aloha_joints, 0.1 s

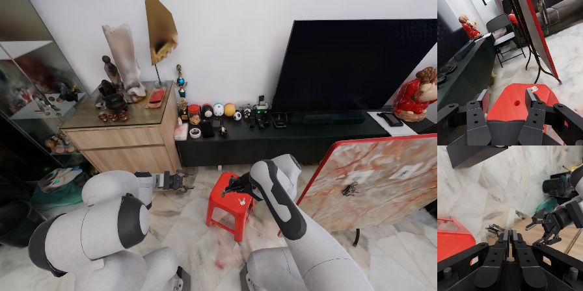R joints 0 -52 2 -162 49 110 131, 301 -87 396, 10 69 -72, 18 70 70, 4. L joints 24 -6 -12 -150 -78 102 125, 420 105 289, 15 -94 -31, -91 0 -42, 50. Camera -84 -13 1101, 69 -4 -72, -6 -100 0
[0.413, -0.098, -0.217, -2.622, -1.365, 1.789, 2.184, 0.59, 0.007, -0.913, 0.027, -2.827, 0.848, 1.924, 2.295, 0.05]

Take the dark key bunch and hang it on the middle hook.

[0.416, -0.093, -0.214, -2.619, -1.361, 1.790, 2.186, 0.59, -0.119, -1.231, -0.044, -2.892, 0.664, 1.778, 2.359, 0.00]
